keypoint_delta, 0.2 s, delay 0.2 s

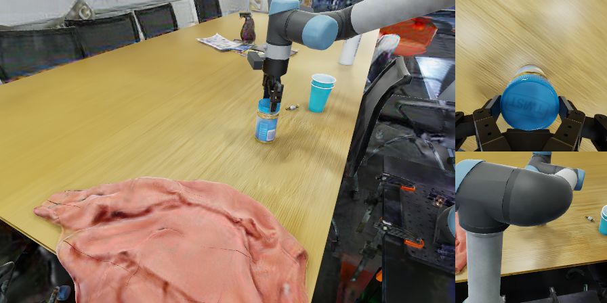R 154 397 804, 0 100 1, -14 -1 99, 70. Camera 536, 2 60 80, 100 -4 0

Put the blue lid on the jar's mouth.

R501506499497499519503500478
